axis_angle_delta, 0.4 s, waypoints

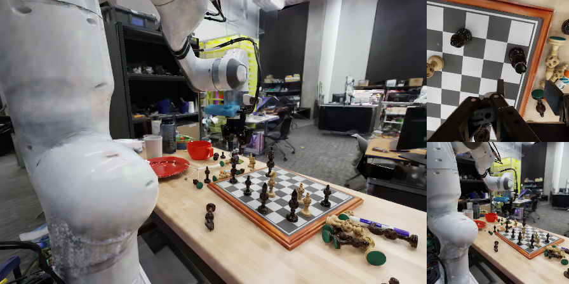R 491 167 148, 1 -2 -100, 0 100 -2, 46. Camera -32 -309 361, 63 73 -25, 75 -66 -1

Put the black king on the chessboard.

position: -0.6 0.2 0.9; rotation: 0.57 0.82 0.04 1.3; gripper: 4.6
